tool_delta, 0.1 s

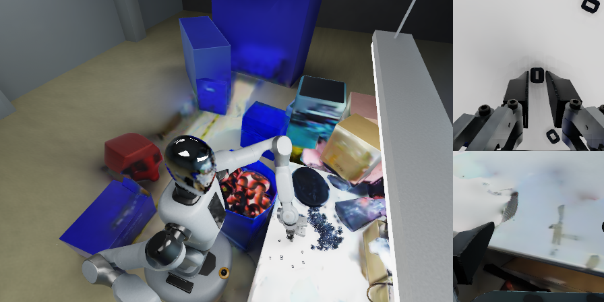R 20 1168 71, 82 57 -11, -14 1 -99, 98. L 388 1329 541, 24 97 -7, -26 0 -97, 19. Camera 1347, 0 72 69, 100 0 0

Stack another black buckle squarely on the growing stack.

L501500496500500500501
